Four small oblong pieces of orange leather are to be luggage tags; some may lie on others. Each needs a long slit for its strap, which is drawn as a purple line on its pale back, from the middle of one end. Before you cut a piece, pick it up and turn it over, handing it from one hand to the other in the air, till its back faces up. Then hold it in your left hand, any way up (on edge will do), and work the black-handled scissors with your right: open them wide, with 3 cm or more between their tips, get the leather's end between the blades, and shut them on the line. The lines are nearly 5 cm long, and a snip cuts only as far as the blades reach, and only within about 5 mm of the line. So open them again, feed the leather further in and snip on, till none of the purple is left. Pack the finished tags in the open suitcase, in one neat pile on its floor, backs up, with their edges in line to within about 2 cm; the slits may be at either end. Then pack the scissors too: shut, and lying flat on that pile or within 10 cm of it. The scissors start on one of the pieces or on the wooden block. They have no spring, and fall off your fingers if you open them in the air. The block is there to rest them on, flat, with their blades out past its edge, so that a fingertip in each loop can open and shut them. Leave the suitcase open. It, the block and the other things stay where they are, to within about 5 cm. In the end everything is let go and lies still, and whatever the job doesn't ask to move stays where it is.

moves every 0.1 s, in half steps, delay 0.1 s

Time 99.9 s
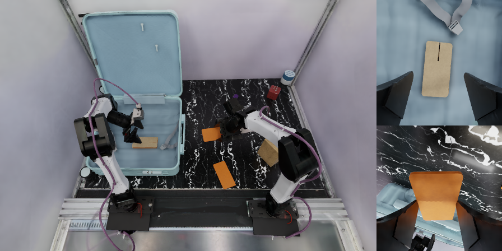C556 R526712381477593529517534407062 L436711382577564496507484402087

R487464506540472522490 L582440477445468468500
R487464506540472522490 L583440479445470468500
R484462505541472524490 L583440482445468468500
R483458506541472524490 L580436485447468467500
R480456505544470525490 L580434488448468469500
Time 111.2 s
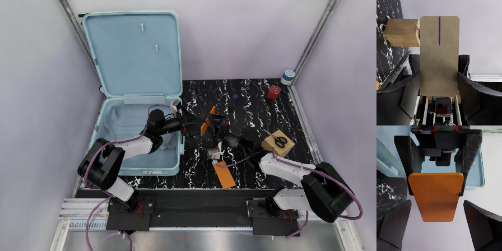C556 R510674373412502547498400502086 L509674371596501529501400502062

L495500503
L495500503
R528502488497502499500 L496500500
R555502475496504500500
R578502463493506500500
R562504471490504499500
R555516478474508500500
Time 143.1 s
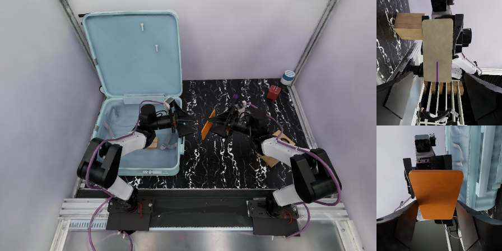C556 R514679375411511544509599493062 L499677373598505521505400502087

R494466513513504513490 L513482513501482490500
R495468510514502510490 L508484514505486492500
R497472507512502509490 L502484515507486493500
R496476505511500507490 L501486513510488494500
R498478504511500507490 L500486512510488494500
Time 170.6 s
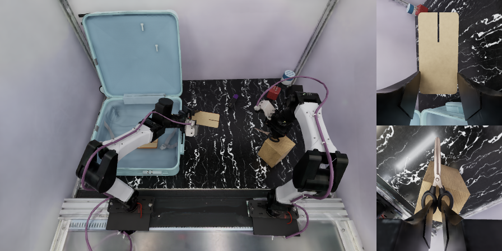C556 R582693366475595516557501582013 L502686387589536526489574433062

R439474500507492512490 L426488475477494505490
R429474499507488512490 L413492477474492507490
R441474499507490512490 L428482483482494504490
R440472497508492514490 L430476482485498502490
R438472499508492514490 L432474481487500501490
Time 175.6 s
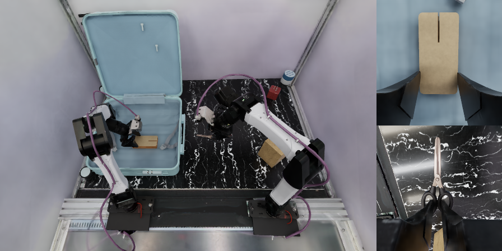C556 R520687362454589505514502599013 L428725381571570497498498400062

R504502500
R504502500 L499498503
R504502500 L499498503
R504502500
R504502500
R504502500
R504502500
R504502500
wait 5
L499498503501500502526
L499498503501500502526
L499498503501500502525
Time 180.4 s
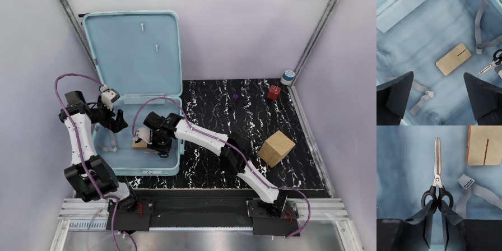C556 R458715358458591499504503600013 L417678383550562560578498437087

R450530514506496513490 L474466523509478499500
R452518511507496515490 L474466523510482501500
R452512511508496516490 L474468523508482502500
R454512510507496515490 L474470523509484504500
R460516508506496513490 L476470522509486504500
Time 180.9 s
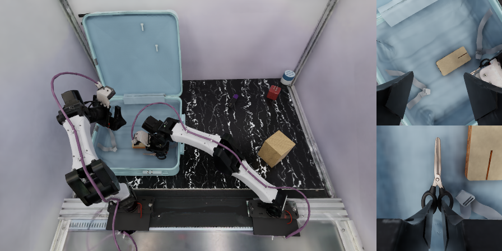C556 R454723360457590500504502600013 L415675383545561565585495447087

R467518504504496510490 L477470524512488504500
R467514504504496510490 L477470524512490504500
R469510503504494510490 L477472524512490504500
R467510504504494510490 L479472523510492505500
R467506504505494511490 L479472523510492505500
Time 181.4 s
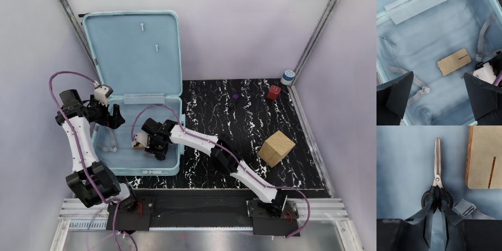C556 R453728361457590500504502600013 L414673383541561568588494452087

R467498504505496511490 L481474523511494507500
R471492502505496511490 L483478522510496505500
R471492502506496513490 L483480522510496505500
R471492502505496511490 L483482522510498505500
R472492501505496511490 L483482522511498507500
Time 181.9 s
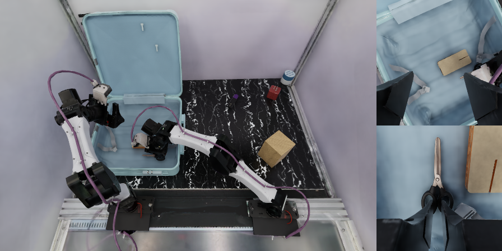C556 R452729361457590500504502600013 L414672384540561569589494454087

R477494498504496510490 L487484520510500505500
R480494498503496508490 L488490515508500505500
R485496498501496506490 L494496509
R493500497 L496502505
L501506502
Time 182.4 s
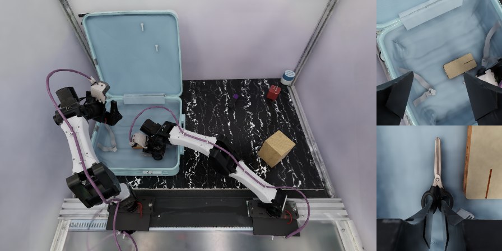C556 R449728362453588501503500600013 L411669386537558573589499455087

L501506502
L502506499
R503502498 L502506499
R504502500 L502504499
R504502500
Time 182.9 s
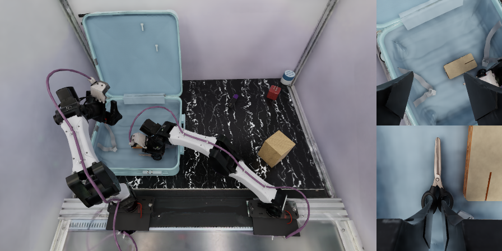C556 R448728361452588501502500600013 L411670386537558573589499455087

R504502500
R504502500
R503502501
R503502501
R503502501
hold
R503502501
R503502501
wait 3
R500496500
R498494501
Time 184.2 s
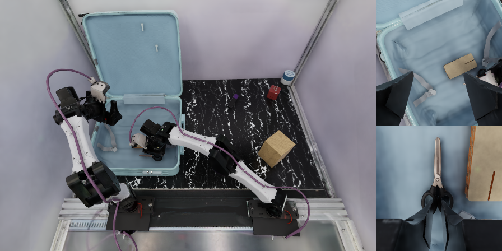C556 R449729361453588500502501600013 L411670387537558573589499455087

R498494501
R498494501501500502514
R498494501501500502508
R498494501501500502507
R498494501
R498494501
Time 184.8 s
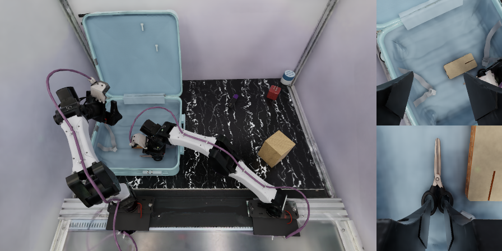C556 R449729361453588500502501600021 L411670386537558572589499455087

R498496501
R498496501
R497484502
R495472503503500505500
R495462503504500507500
R495456503505500508500
R493444504506500510500
R493434504507500512500
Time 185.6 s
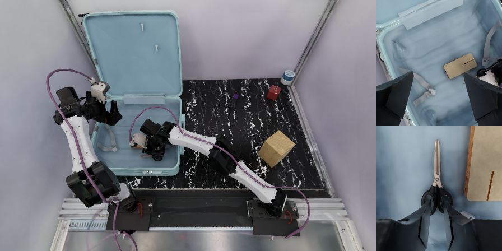C556 R448729361453588500502501600020 L411670386537558572589499455087

R500408500504500518500
R508388495503500524500
R528366485499500533500
R538350478499500540500
R552348477502502548500
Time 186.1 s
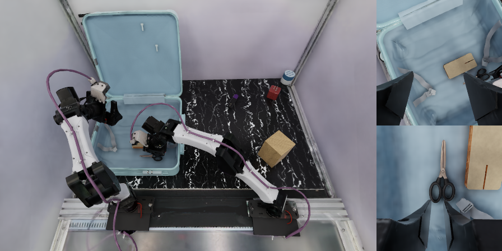C556 R450720359448586500500501600020 L411670386537558572589499455087

R554350481502502553500
R530392488503502543500
R505430497502502529500
R484468505500502519500
R489502502495502508500
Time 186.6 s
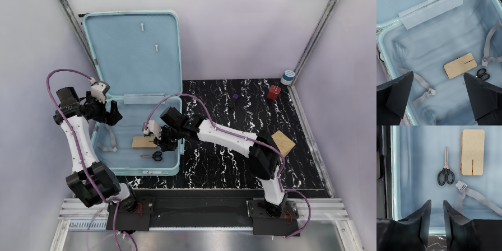C556 R460696355429571501500498600020 L411670386537558572589499455087

R497508499495502503500
R500510500494502501500
R500508500
R499504503
R500504504
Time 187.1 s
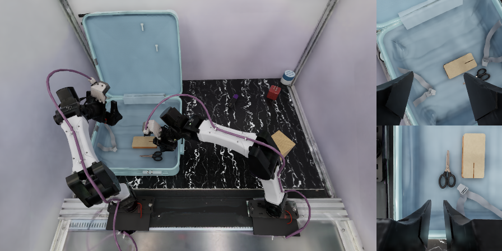C556 R459696354428569500500500600020 L411670386537558572589499455087

R502504503
R501504502
R500506500
R500504500
R500504500
R500504500
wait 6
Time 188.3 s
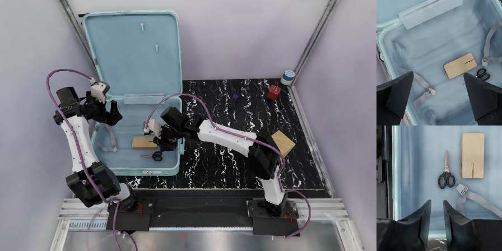C556 R459696355427569500501501600020 L411670386537558572589499455087

hold
hold
hold
hold
hold
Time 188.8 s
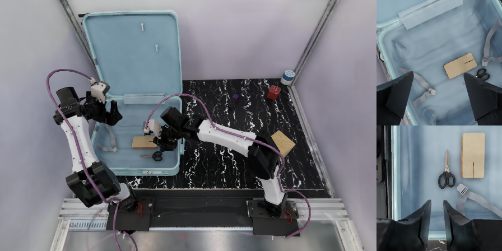C556 R459696355428569500501501600020 L411670386537558572589499455087

hold
hold
hold
hold
hold
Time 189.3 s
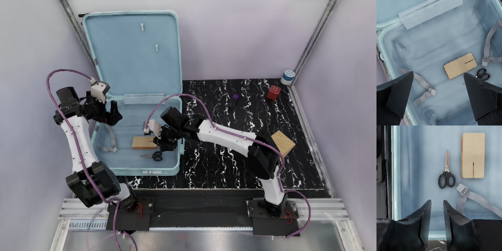C556 R459696355428569500501501600020 L411670386537558572589499455087

hold
hold
hold
hold
hold
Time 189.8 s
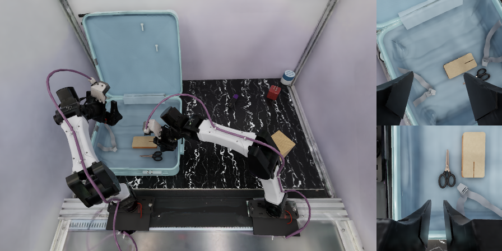C556 R460696355428569500501501600020 L411670386537558572589499455087

done
